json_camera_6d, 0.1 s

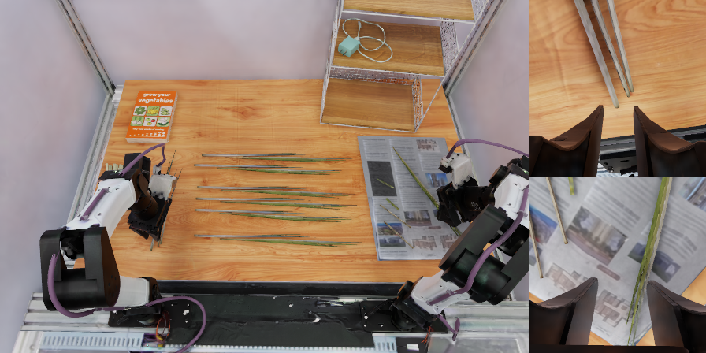R 469 87 957, -30 5 95, 84 -46 29, 46. L -295 152 981, 5 44 89, 96 23 -16, 23. Camera 960, -2 -50 -86
{"right": {"position": [0.469, 0.087, 0.957], "rotation": [-0.457, -0.884, -0.095, 0.836, -0.463, 0.294], "gripper": 0.046}, "left": {"position": [-0.295, 0.152, 0.981], "rotation": [0.280, -0.865, 0.416, 0.959, 0.231, -0.164], "gripper": 0.023}}

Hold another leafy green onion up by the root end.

{"right": {"position": [0.417, 0.087, 0.945], "rotation": [-0.521, -0.827, -0.210, 0.741, -0.561, 0.370], "gripper": 0.046}, "left": {"position": [-0.282, 0.138, 0.965], "rotation": [0.433, -0.835, 0.341, 0.897, 0.362, -0.252], "gripper": 0.024}}
